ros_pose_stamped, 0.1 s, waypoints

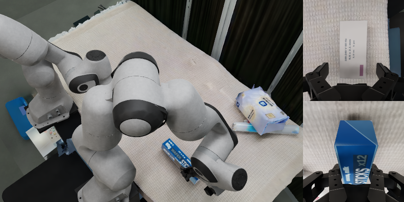R 283 -379 58, -3 58 -82, -100 -5 0, 43. L 174 18 89, 0 -14 -99, -100 3 0, 85. Camera -90 -624 1197, 33 43 -84, 80 -61 0
right_pose: {position: {x: 0.2826, y: -0.3790, z: 0.0582}, orientation: {x: -0.691, y: 0.657, z: 0.219, w: 0.208}}
right_gripper: {position: 0.0426}
left_pose: {position: {x: 0.1742, y: 0.0180, z: 0.0890}, orientation: {x: 0.696, y: -0.715, z: 0.048, w: 0.050}}
left_gripper: {position: 0.0846}

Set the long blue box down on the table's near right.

right_pose: {position: {x: 0.2824, y: -0.3816, z: 0.0441}, orientation: {x: -0.691, y: 0.658, z: 0.219, w: 0.206}}
right_gripper: {position: 0.0419}
left_pose: {position: {x: 0.1749, y: 0.0183, z: 0.0885}, orientation: {x: 0.695, y: -0.715, z: 0.049, w: 0.049}}
left_gripper: {position: 0.0847}
